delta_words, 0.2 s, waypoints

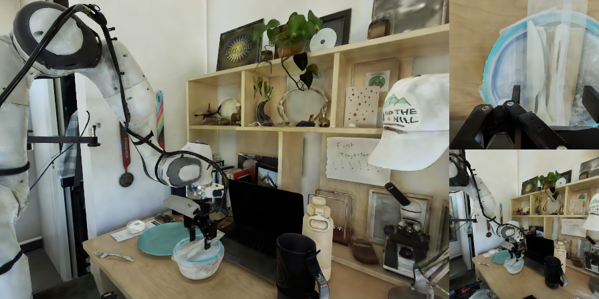R -84 408 695, 0 100 0, -75 0 66, 70. Camera 504, 0 12 99, 100 0 0

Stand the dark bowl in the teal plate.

R up 2 away 1 tipaway 0 close 1
